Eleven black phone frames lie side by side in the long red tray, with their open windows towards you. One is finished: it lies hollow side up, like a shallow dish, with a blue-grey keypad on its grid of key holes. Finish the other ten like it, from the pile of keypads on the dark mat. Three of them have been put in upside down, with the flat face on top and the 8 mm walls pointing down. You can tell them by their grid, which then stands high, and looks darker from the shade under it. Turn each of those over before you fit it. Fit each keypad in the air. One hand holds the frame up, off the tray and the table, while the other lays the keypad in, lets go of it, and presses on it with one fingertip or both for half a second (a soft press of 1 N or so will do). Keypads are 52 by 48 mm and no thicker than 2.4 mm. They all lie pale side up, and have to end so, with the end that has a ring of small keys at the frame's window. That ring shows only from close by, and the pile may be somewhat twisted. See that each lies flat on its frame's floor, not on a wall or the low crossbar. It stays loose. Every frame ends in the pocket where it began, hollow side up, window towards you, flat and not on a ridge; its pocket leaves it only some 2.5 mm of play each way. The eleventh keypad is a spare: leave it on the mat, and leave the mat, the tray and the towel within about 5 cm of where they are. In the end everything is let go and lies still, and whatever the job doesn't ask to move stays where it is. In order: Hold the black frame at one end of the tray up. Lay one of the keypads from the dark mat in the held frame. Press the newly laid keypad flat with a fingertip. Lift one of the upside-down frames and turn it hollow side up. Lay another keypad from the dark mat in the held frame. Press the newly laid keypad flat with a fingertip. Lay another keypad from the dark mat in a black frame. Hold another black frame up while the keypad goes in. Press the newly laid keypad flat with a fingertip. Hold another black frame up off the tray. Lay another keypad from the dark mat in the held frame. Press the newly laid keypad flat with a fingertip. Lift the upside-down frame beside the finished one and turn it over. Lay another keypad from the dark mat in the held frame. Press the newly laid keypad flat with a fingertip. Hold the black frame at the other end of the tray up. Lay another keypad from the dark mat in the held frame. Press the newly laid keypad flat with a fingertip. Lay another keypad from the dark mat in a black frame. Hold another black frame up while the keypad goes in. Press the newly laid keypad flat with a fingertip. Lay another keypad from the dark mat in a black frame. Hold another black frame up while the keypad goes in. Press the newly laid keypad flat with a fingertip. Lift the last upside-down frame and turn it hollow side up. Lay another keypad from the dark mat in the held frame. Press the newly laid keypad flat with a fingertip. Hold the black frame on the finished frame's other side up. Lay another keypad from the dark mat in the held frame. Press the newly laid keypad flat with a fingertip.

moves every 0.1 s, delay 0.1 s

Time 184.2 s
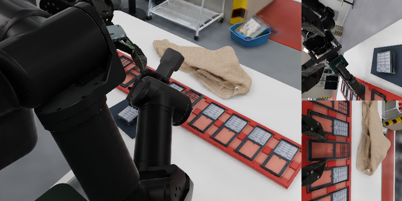C541 R523677455544572554577500436054e497626337 L490641437552538423576520562071e379577493

R493474486498485505490
R499470484499484504490
R496473484499483505490
R496475484500483505490
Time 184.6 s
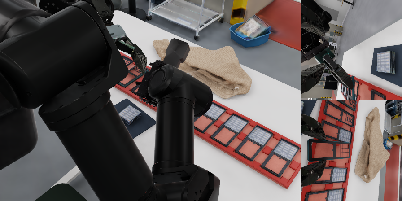C541 R519667449523577560590507457054e507620331 L490641437552538423576520562071e379577493

R496477483501483504490
R495480482502483504490
R495481482502483504490
R495485481503483504490
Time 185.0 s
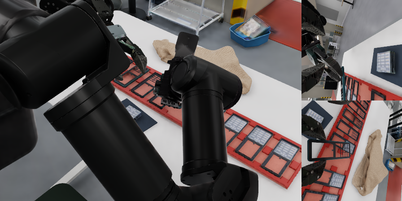C541 R515659443500576565597515481054e517609323 L490641437552538423576520562071e379577493

R495487482504483504490
R494490480505483503490
R494491480506483503490
R492495479506484503490
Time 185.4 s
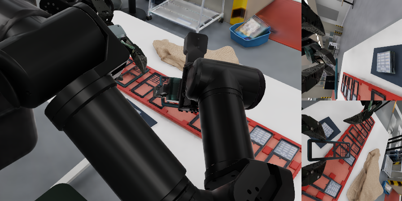C541 R512653436478569569597522509054e523597312 L490641437552538423576520562071e379577493

R493497480507485503490
R492500479508485504490
R494502478509485504490
R493503478509486504490
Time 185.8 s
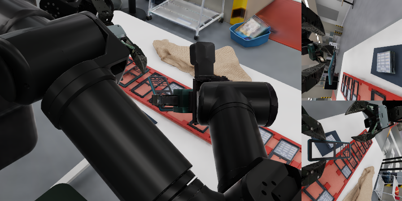C541 R508650429458557571591524534054e523587304 L490641437552538423576520562071e379577493

R494505480509488503490
R497505487506493502490
R498505489505495502490
R496502491506494502490
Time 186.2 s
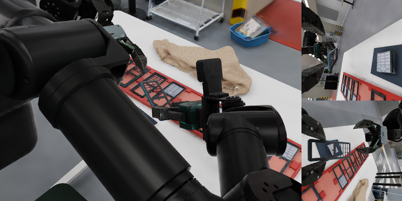C541 R506650424447547570584523549054e522586301 L490641437552538423576520562071e379577493

R496504490505495502490
R496503492504496502490
R497503493503497502490
R497502494504496501490
